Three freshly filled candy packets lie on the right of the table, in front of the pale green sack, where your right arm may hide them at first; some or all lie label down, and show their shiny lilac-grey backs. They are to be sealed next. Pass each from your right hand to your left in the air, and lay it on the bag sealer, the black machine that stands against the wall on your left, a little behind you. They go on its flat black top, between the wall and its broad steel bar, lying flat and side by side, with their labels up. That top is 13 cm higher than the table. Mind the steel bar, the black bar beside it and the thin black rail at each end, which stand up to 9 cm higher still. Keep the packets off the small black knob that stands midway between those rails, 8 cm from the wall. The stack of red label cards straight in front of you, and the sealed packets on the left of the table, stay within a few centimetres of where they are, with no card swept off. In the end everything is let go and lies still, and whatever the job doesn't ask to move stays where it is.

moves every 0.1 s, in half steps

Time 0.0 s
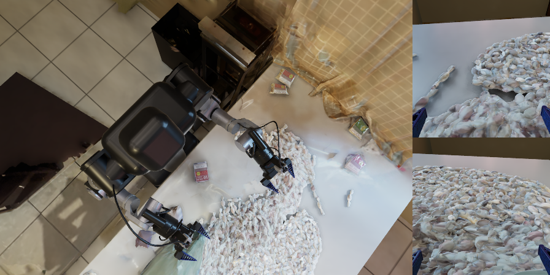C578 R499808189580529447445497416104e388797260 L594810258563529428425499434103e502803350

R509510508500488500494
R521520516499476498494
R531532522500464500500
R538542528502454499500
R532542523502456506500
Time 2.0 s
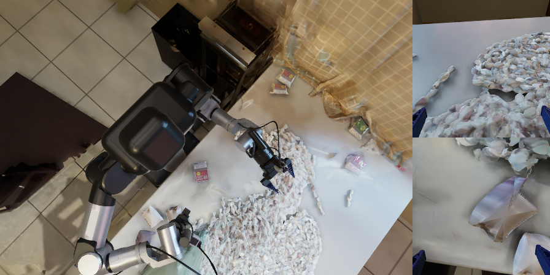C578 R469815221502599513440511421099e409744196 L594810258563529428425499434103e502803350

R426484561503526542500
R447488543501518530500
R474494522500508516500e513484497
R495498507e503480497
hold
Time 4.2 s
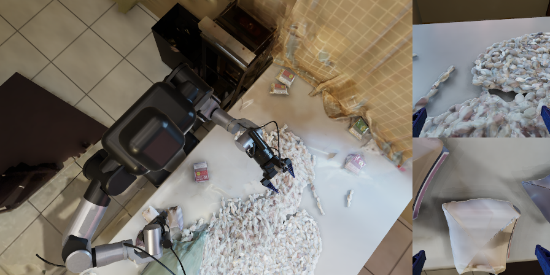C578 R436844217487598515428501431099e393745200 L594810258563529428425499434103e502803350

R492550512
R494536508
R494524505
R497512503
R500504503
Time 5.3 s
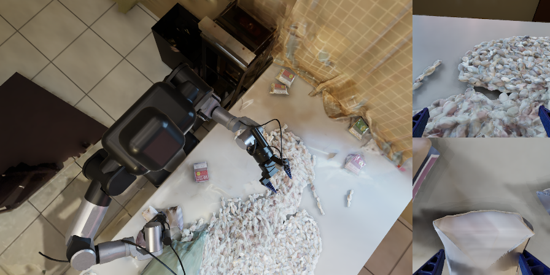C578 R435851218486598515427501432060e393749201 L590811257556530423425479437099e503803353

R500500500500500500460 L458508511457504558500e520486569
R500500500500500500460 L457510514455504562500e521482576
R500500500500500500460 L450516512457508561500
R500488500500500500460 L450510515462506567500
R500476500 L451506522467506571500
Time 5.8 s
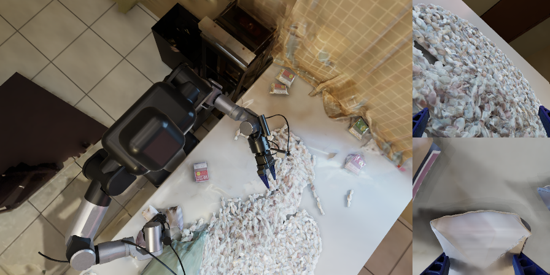C578 R435850219486598516427501432054e393748201 L577812260535523409455419462099e505800367

R504454499502500499490 L448494522471506575500
R508436501 L446492526476504579500
R530428509509504495490 L449480526485504577500e502486534
R549426519516506492490 L449474526492504579500e512482537
R569442521523508487490 L451470525496504578500
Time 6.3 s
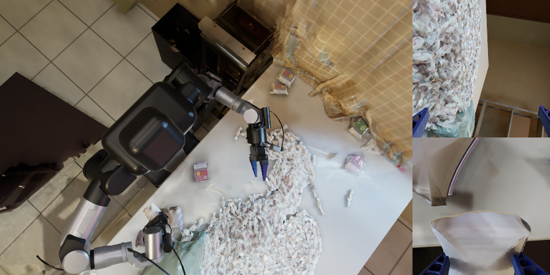C578 R442834223491596527425511435054e393742199 L562807266513526404525406478099e505797374

R581458527527508483490 L452470524502506578500
R588464529529508482490 L461468522506506577500
R590464528529506479490 L466468518510506575500
R590464528529506476490 L467470514511506574500
R588464529531506478490e527546501 L470474514514506574500
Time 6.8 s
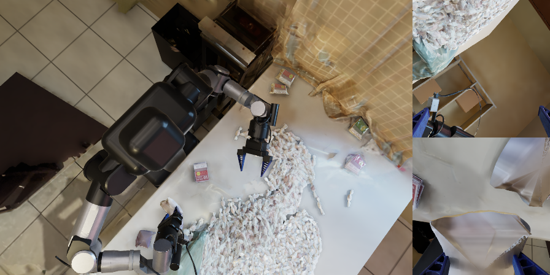C578 R465824231510585552426542447054e400748199 L551799271485532407581450469099e515791379

R590462528529504476490e532552505 L475478510515506573500
R587462527531504475490 L477480506518506573500
R587462527531504475490 L475482505521506576500
R587462527531504475490 L475482505521506576500
R587460527531504475490 L477486503522504575500
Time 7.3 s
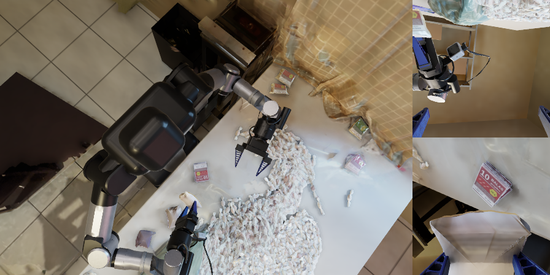C578 R488814240529561573438571465054e410761201 L544794273458528414590521463099e525786378

R586460526531504475490 L477488503525502575500
R585458528530502473490 L477490501531500576500
R585456528528504472490 L479494496535498577500
R585454528530504470490 L479494496536496576500
R585456528530504470490 L479496496536496576500
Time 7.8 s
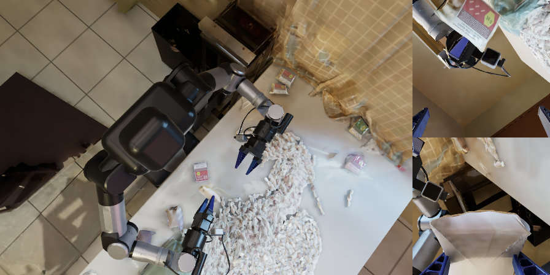C578 R510803248543529585459591489054e424772207 L538791272443516419550584481099e530783377

R584454530528504472490 L479494496536496576500
R581452529528506472490 L479496496536496576500
R568458527525506474490e558530543 L483496498532498564500
R556468521519504479490e554522541 L486500499526498554500
R541474513513504484490 L490498498518498537500e494504502
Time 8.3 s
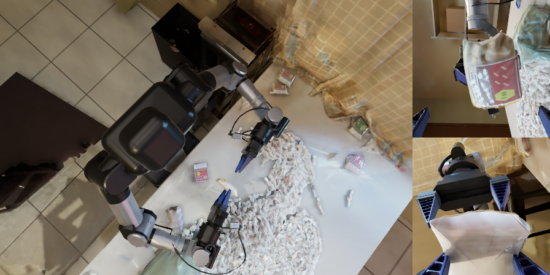C578 R528793255549500587481598511054e438779216 L534789272440503420493599509099e531781378

R530480509511502488490 L492502499513498525500
R515488503505500493490 L496500501506500513500
R504494499 L497500500
hold
hold
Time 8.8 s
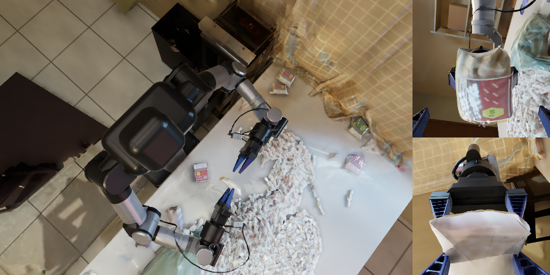C578 R530791256550495587485598514054e442779218 L533789271440501420485598513099e530782378

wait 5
L491500489
L482502478502498499500
L469502466
L463502458
L467500463500500500500
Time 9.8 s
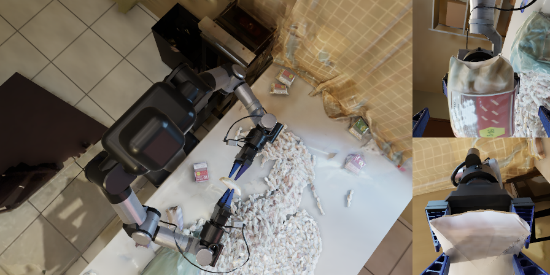C578 R530791256550495587485598514054e442779218 L528790264441502419484598514099e529784376

L474498472
L482498481
L486498486
L492500494
hold
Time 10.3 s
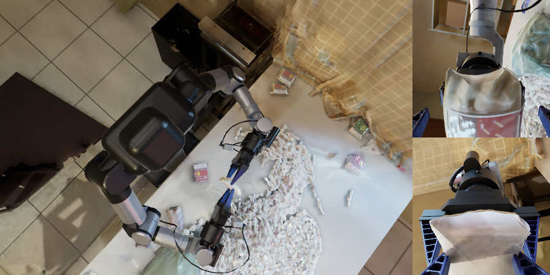C578 R530791256550495587485598514054e442779218 L524789260441502419484598514099e529785374

hold
hold
L500500500500500500460
L500500500500500500460
L500500500500500500460
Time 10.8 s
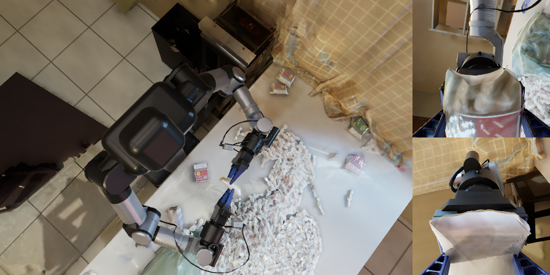C578 R530791256550495587485598514054e442779218 L524789260441502419484598514065e529785374

L500500500500500500460
L500500500500500500460
L500500500500500500460
L500500500500500500460
L500500500500500500460
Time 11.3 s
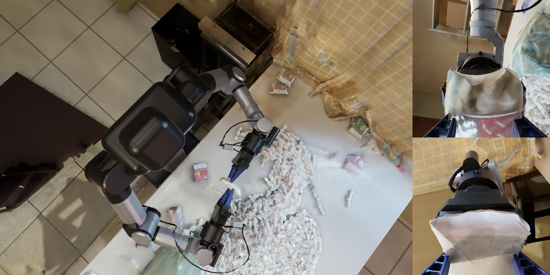C578 R530791256550496587485598514054e442779218 L524789260441502419484598514047e529785374

hold
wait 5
R501500502500502500540
R501500502500502500540
R500502500500500500537
R499506498501500502517
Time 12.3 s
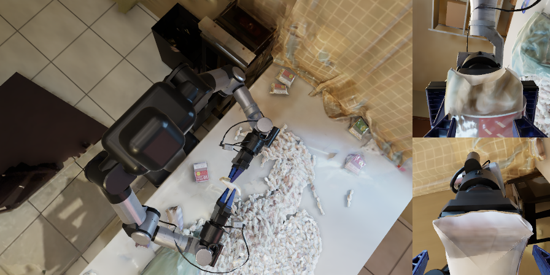C578 R530791256550495586485598514095e442779218 L524789260441502419484598514047e529785374

hold
hold
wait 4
R492502484498500501500 L507500512
R481504467 L515500524
R463510442491502508500 L529498551501496494490
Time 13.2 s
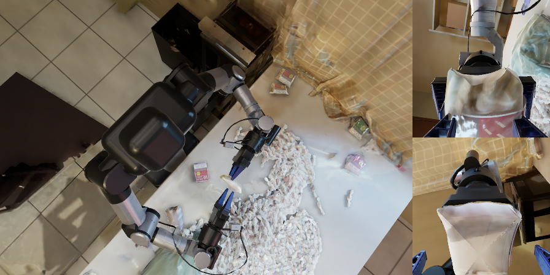C578 R527792252550497586483598513097e440778216 L526789264441502419484598514047e528784378

R453520430484502515500 L534496573500492490490
R453528443478502523500 L534492601501488486490
R458532462474504529500 L533490623503486482490
R460534473473504527500 L531490630509484480490
R458534477470504527500 L528490629512482480490
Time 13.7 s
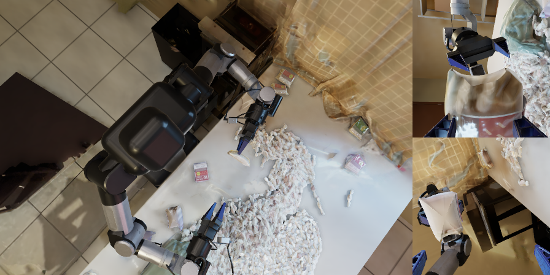C578 R517800239551527582461592494097e427772207 L534787292452513413496599516047e517772398

R458532480470506527500 L525490632519480482490
R456530481473506527500 L524490633526476484490
R454532481473506527500 L522490634530474486490
R452532480472508526500 L522490634534474488490
R449530482472510526500 L521492633538472490490
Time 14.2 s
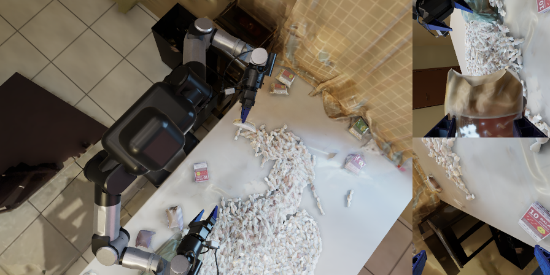C578 R505808233546559566438575477097e414763201 L540785327474540412502591541047e495752413

R446530485472510526500 L519492634539470491490
R446530485472510526500e460470492 L518494635541468493490
R443530484472512526500e464470494 L519494637543468493490
R443526484473512524500 L517494638543468496490e441424494
R440526484472512526500 L517494638544466497490e448426491
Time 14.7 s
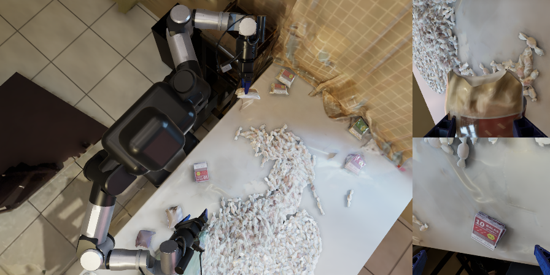C578 R491816228536583543419550470097e405754199 L544783362500571430489570571047e477734414

R439526485472514526500 L514496641543466499490
R440526484472514523500 L512494638541466500490
R439528485472514523500 L510496639540466501490
R436526485471514524500 L512494638538468502490
R435526483471512524500 L510496639535466505490
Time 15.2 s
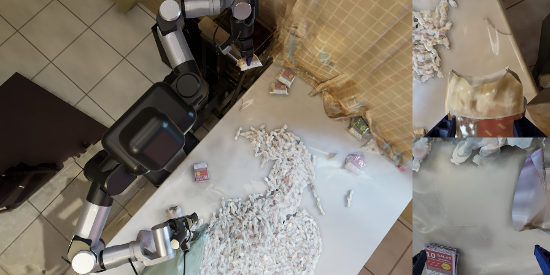C578 R476824223520597514406523474097e400747198 L547783398515591462464541584047e471721411

R434526482472512523500 L510496639533466506490
R434534479472512523500 L509498637532468507490
R437540477471512521500 L509498637530470509490
R459548487481506515500 L506500637527468511490
R478554495491502508500 L505500638526468513490
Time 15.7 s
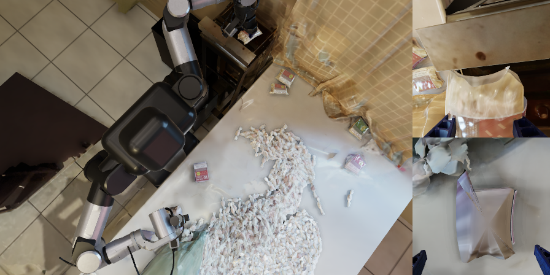C578 R463834217504599490402502480097e402749198 L549783434513599493438514577047e478713411

R486546496495502504500e498536510 L504502618522474511490
R492534499e496528508 L503500598518478509490
R497518497 L501500571512482505490
R499506498 L502500553508488504490
L500500528505494503490
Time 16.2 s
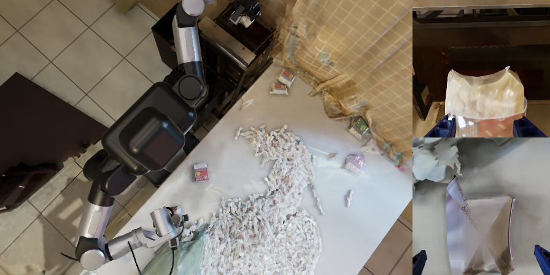C578 R462840217503599489402501481097e401754200 L550783454507600507426501567047e488712411

L501500507
hold
hold
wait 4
R500514503501502502500 L493514516508500509490
R501530504 L484530531514500517490
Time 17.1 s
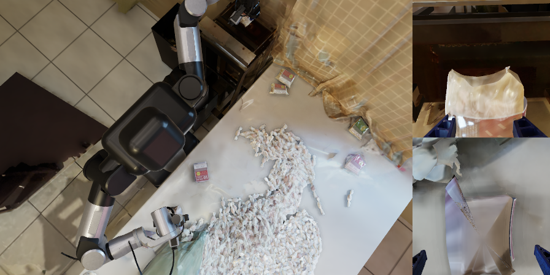C578 R462842217503599489402500481097e402755200 L549785457502599511426494567047e491712411

R501542504 L473546546522500526490
R500548503 L464556558528500534490
R497542500 L466566551523500528490
R496532498 L467572542516500520490
R500522497 L466578531507500512490
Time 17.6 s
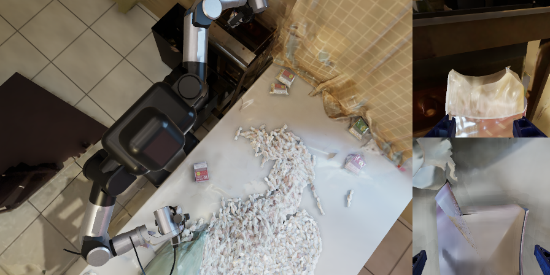C578 R462852217502599489402500481097e403761202 L541801469481593530431465563047e500715412

R500516500 L470584520
R500506500 L476568515
L482552510
L488536507
L489524506
